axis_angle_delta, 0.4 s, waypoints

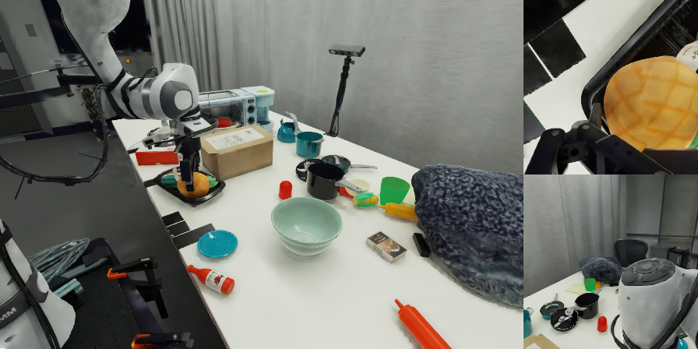R 395 258 50, -5 -8 -100, 50 86 -10, 88. Camera 212 -412 470, 47 72 -50, 84 -55 0

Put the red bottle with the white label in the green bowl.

position: 0.3 0.1 4.1; rotation: 0.76 0.40 -0.50 1.1; gripper: 8.8
